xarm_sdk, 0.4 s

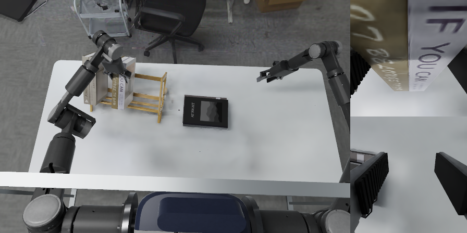R 655 -391 220, 16 22 -96, 9 -98 -20, 48. L 624 322 236, 5 0 -100, -15 -99 0, 63. Camera 62 51 1269, 34 0 -94, 3 -100 1
right.set_servo_cartesian([655.4, -391.4, 219.8, -168.1, -10.3, 3.0])
right.set_gripper_position(549)
left.set_servo_cartesian([624.3, 321.9, 235.6, -179.8, -3.1, -8.9])
left.set_gripper_position(719)

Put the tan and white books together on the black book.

right.set_servo_cartesian([655.3, -391.5, 219.8, -168.1, -10.3, 2.9])
right.set_gripper_position(568)
left.set_servo_cartesian([621.1, 322.4, 267.8, -179.7, -2.9, -8.9])
left.set_gripper_position(679)
